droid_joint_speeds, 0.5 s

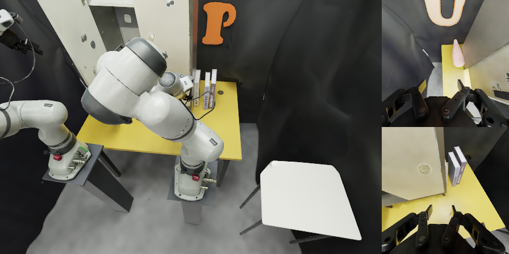R joints -36 -29 85 -164 99 180 -35, 384 -217 334, 55 -8 -83, -19 -98 -4, 58. L joints 11 -51 25 -152 6 128 27, 347 541 585, 48 -2 -88, -1 -100 2, 88. Camera -384 -383 1105, 59 9 -80, 15 -99 0

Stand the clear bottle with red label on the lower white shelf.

[-0.39, 0.10, 0.50, -0.07, 0.42, 0.06, -0.02, 0.35, 0.00, 0.00, 0.00, 0.00, 0.00, 0.00, 0.00, 0.00]
